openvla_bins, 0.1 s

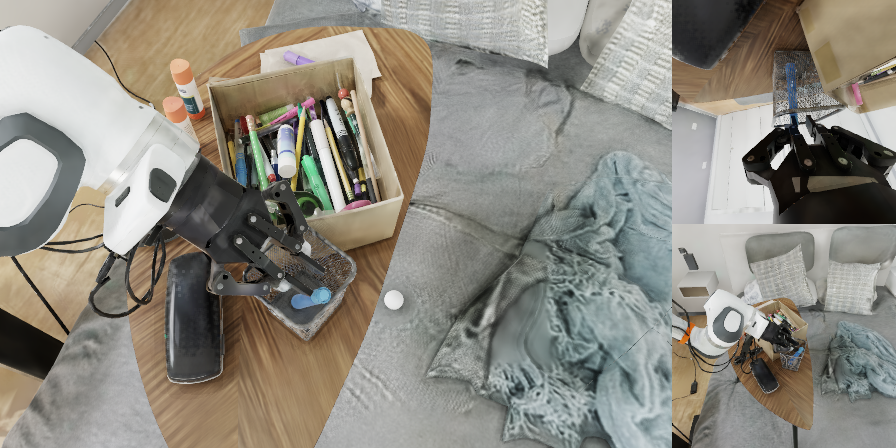R -32 56 571, 71 56 43, 49 -83 28, 23. Camera 648, 0 -45 -89

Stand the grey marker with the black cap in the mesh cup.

128 128 128 128 128 128 65
